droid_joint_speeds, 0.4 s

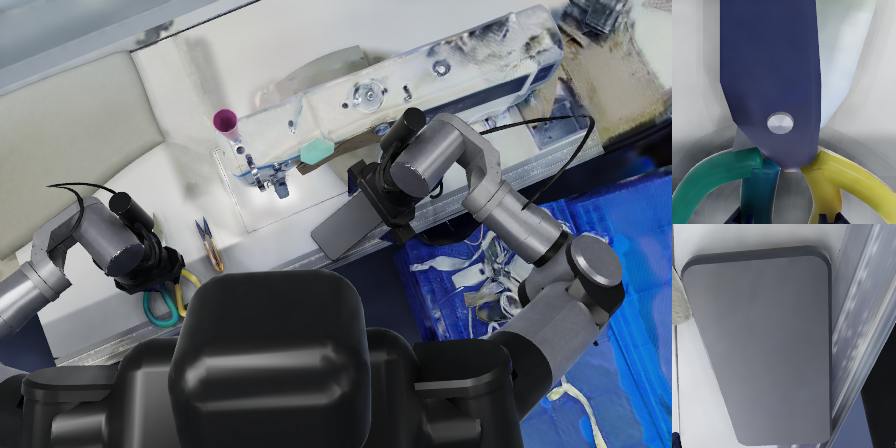R joints -35 -49 38 -105 -71 84 14, 278 -144 76, -12 25 -96, -85 -53 -3, 96. L joints -18 59 -43 -114 61 81 24, 172 244 18, -21 -8 -98, 32 -95 1, 29. Camera 120 -81 1226, 12 0 -99, -6 -100 0

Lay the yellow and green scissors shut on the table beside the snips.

[-0.04, -0.01, 0.05, 0.01, 0.05, 0.01, -0.14, 0.07, 0.00, 0.00, 0.00, 0.00, 0.00, 0.00, 0.00, 1.00]
